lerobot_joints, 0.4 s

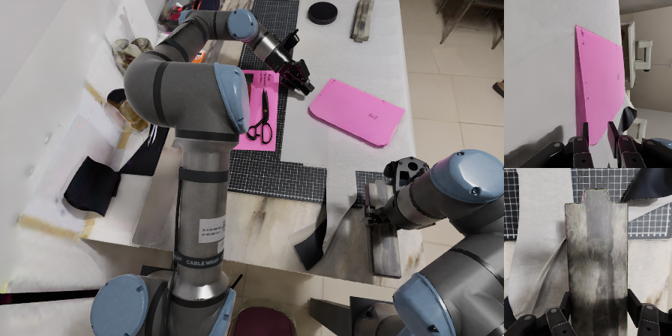R joints -51 -54 -148 -69 90 39, 249 -250 94, -1 0 -100, 0 -100 0, 65. L joints -90 -149 -51 -113 40 50, 692 -58 51, -43 -77 -46, -22 -41 89, 26. Camera 77 6 742, 40 11 -91, 14 -99 -6
{"right_j1.pos": -51.4, "right_j2.pos": -53.7, "right_j3.pos": -147.6, "right_j4.pos": -68.8, "right_j5.pos": 90.3, "right_j6.pos": 38.6, "right_grip.pos": 75, "left_j1.pos": -89.9, "left_j2.pos": -149.3, "left_j3.pos": -50.9, "left_j4.pos": -112.8, "left_j5.pos": 39.6, "left_j6.pos": 49.7, "left_grip.pos": 30}

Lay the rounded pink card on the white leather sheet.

{"right_j1.pos": -51.4, "right_j2.pos": -53.7, "right_j3.pos": -147.6, "right_j4.pos": -68.8, "right_j5.pos": 90.3, "right_j6.pos": 38.6, "right_grip.pos": 29, "left_j1.pos": -86.3, "left_j2.pos": -144.2, "left_j3.pos": -48.9, "left_j4.pos": -122.4, "left_j5.pos": 42.2, "left_j6.pos": 53.6, "left_grip.pos": 77}
